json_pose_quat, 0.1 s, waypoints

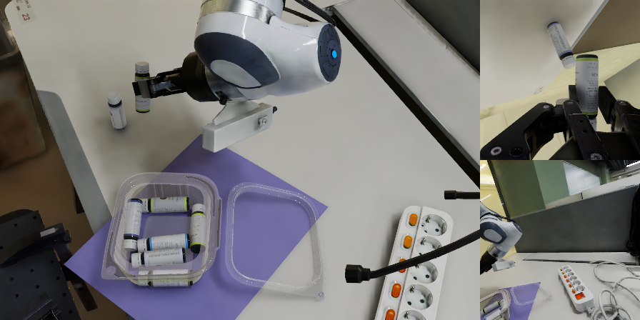R 381 355 143, -48 68 -55, -87 -32 37, 23. Camera 185 -363 864, 28 56 -78, 90 -45 0
{"arm": {"position": [0.381, 0.355, 0.143], "rotation": [0.115, -0.670, 0.573, 0.458], "gripper": 0.023}}

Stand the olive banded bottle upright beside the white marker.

{"arm": {"position": [0.394, 0.399, 0.131], "rotation": [0.193, -0.735, 0.412, 0.503], "gripper": 0.000}}
